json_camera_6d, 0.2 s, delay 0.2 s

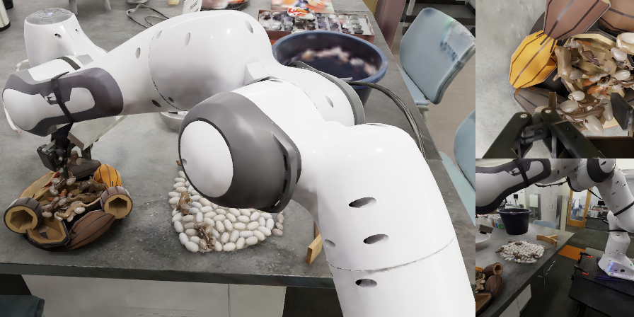R -347 15 905, -14 70 70, -49 56 -67, 61. Camera 717, 1 -76 -65
{"arm": {"position": [-0.347, 0.015, 0.905], "rotation": [0.861, 0.436, -0.262, -0.489, 0.564, -0.666], "gripper": 0.061}}

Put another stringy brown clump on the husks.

{"arm": {"position": [-0.360, 0.035, 0.935], "rotation": [0.847, 0.461, -0.265, -0.514, 0.583, -0.629], "gripper": 0.062}}
